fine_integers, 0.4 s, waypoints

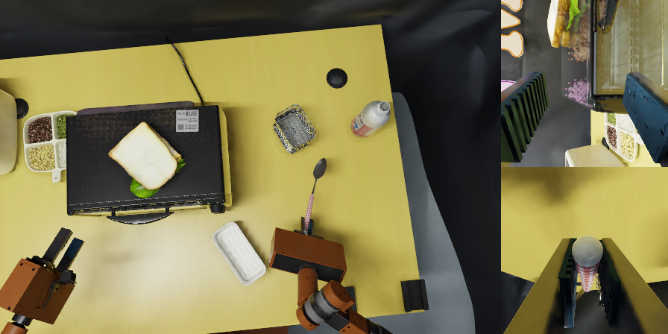R 453 -196 98, 58 1 -81, 4 100 5, 13. L 318 300 237, 93 -17 -32, -34 -10 -93, 51. Camera 427 -65 1100, 14 3 -99, 20 -98 0
45308,-19638,9808,694,25196,411,1298,31754,29977,23733,-14877,15083,-12413,5076

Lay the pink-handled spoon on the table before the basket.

45200,-19813,2460,592,24924,-227,568,31753,29975,23730,-14875,15087,-12411,5002
